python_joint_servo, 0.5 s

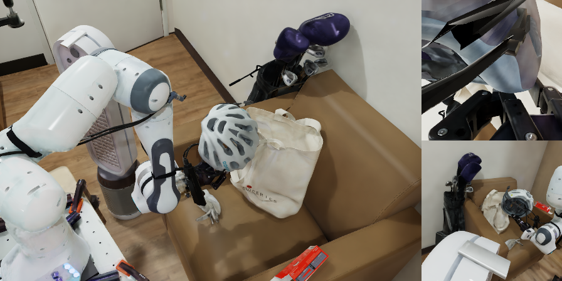R joints 16 68 0 -122 -153 78 59, 599 37 48, 98 -19 6, -5 -57 -82, 27. Camera 35 -584 1050, 42 54 -73, 79 -61 0
arm.servo_j([0.271, 1.181, 0.005, -2.121, -2.678, 1.368, 1.029])
arm.gripper.move(0.027)

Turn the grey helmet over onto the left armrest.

arm.servo_j([0.498, 1.366, -0.111, -1.956, -2.630, 1.152, 0.478])
arm.gripper.move(0.000)
